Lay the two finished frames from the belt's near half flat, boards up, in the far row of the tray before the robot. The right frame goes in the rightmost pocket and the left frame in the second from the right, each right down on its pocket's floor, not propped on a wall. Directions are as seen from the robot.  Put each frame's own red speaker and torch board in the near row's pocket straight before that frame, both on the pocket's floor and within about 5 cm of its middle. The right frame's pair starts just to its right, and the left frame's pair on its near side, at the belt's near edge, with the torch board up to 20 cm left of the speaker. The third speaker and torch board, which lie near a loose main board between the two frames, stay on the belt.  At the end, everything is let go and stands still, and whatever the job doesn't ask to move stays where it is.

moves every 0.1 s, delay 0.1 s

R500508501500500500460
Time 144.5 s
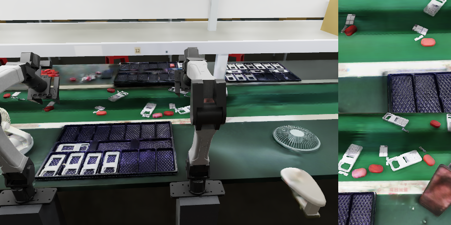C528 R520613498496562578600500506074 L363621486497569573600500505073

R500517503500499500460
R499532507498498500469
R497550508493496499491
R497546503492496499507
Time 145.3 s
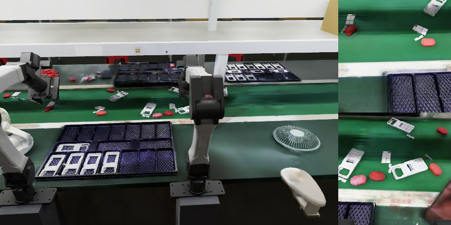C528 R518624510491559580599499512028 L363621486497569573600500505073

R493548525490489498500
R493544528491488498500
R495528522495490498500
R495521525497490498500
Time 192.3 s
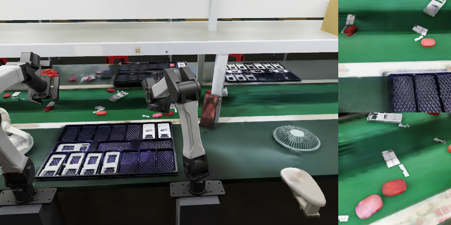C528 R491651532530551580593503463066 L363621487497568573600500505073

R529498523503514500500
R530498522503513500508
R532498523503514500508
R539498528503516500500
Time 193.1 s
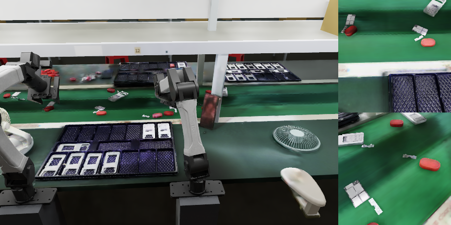C528 R508651548550548572580505440074 L363621487497568573600500505073

R534499519502512500500
R535500519503512500500
R536500521503512499500
R539500524503513499500
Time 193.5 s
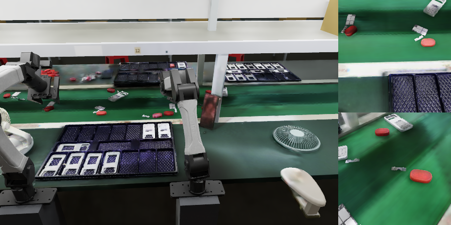C528 R517651555558547566572507431074 L363621487497568573600500505073

R544502523502515499500
R544503522502515499500
R536502519502512500500
R530504515502510499500
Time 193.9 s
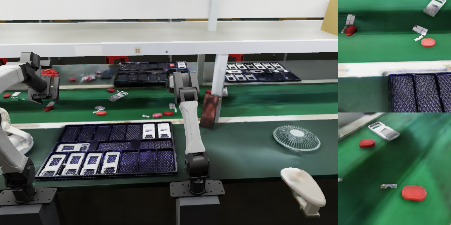C528 R529652563567546558562506422074 L363621487497568573600500505073

R526505513502509499500
R523507512501508499500
R522508509500507499500
R520507507500506500500
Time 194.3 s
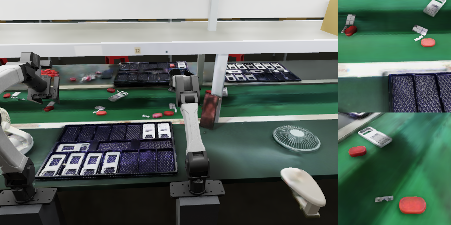C528 R534653567571546553557506418074 L363621487497568573600500505073

R517507504500505500500
R514508504500505499500
R513509503500504499500
R512511502499504499500
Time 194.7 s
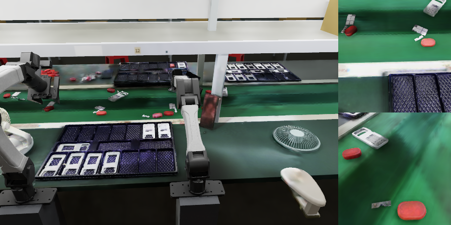C528 R536655569573546551555506416074 L363621487497568573600500505073

R513512501498503499500
R513509501499503499500
R512506500
R511504500
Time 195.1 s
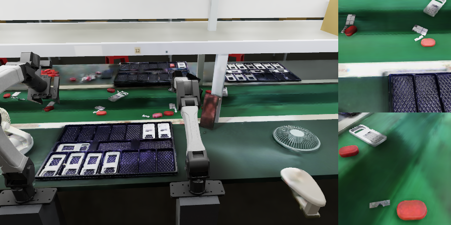C528 R537657569574546549554505416074 L363621487497568573600500505073

R510503500
R509503500
R509503500
R508503500
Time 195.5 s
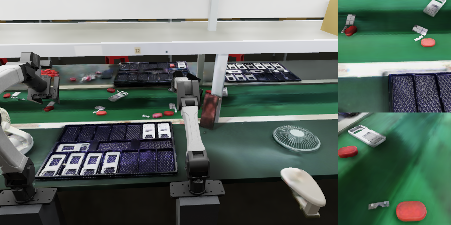C528 R539657569574546549553505415074 L363621487497568573600500505073

R506503500
R502501500
hold
hold
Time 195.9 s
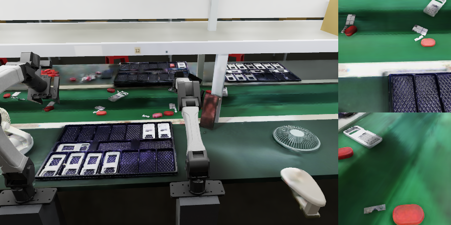C528 R540658569575546548552504415074 L363621487497568573600500505073

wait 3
R507500501
R514501501
R525503502
R530506500
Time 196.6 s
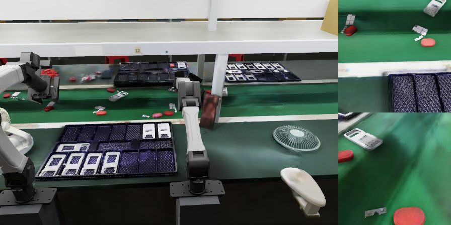C528 R543657571576544549551507414074 L363621487497568573600500505073

R525510497495499501500
R515518494493498501500
R505522496493496501500
R501523498494496501500
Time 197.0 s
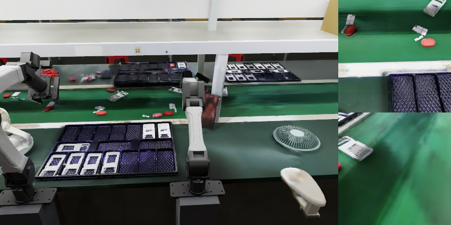C528 R551657570577544546549506413074 L363621487497568573600500505073

R500525497493496501500
R501524496493497501500
R501523496494497501500
R501519496495498501500
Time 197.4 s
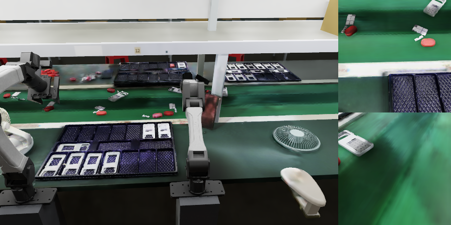C528 R551661570576546546550503414074 L363621487497568573600500505073

R501518496495498501500
R501520495495498501500
R501520495495498501500
R500517496495498501500
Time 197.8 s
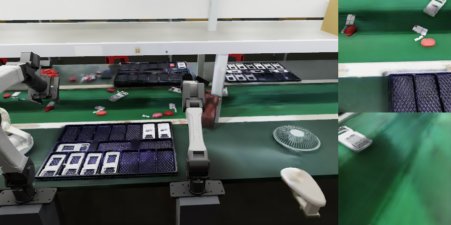C528 R551663570576546546550503414074 L363621487497568573600500505073

R500517495495498501500
R500516496496498501500
R501513496496498501500
R501512496496498501500
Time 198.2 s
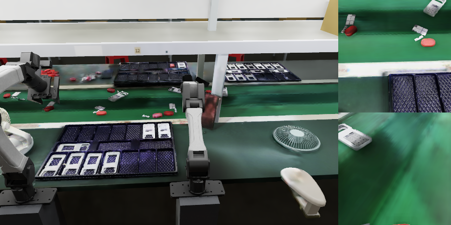C528 R551664570576546546550502414074 L363621487497568573600500505073

R500512496496498501500
R500512496496498501500
R500509497
R500505498
